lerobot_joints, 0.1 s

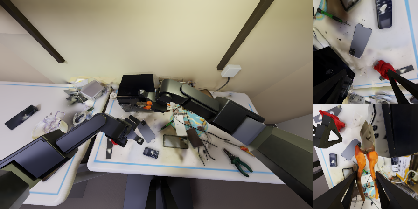R joints -38 16 62 -102 -41 13 89, 456 28 224, 11 24 -96, 98 -20 6, 47. L joints 12 -39 -44 115 9 -70 -66, 347 165 134, 18 -11 -98, -84 51 -21, 99. Torso joints 14. Base. Camera 216 27 662, 50 0 -87, 1 -100 1
{"right_j1.pos": -37.6, "right_j2.pos": 15.7, "right_j3.pos": 61.8, "right_j4.pos": -101.6, "right_j5.pos": -41.0, "right_j6.pos": 12.8, "right_j7.pos": 89.0, "right_grip.pos": 47, "left_j1.pos": 11.7, "left_j2.pos": -38.9, "left_j3.pos": -44.5, "left_j4.pos": 114.7, "left_j5.pos": 8.7, "left_j6.pos": -69.9, "left_j7.pos": -65.5, "left_grip.pos": 99, "t1.pos": 14.4, "forward.pos": 0.0, "left.pos": 0.0, "turn_left.pos": 0.0}

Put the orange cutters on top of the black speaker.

{"right_j1.pos": -38.8, "right_j2.pos": 15.0, "right_j3.pos": 61.5, "right_j4.pos": -100.4, "right_j5.pos": -41.0, "right_j6.pos": 12.0, "right_j7.pos": 89.5, "right_grip.pos": 30, "left_j1.pos": 11.7, "left_j2.pos": -38.9, "left_j3.pos": -44.5, "left_j4.pos": 114.7, "left_j5.pos": 8.7, "left_j6.pos": -69.9, "left_j7.pos": -65.5, "left_grip.pos": 99, "t1.pos": 14.4, "forward.pos": -0.1, "left.pos": 0.0, "turn_left.pos": 0.0}
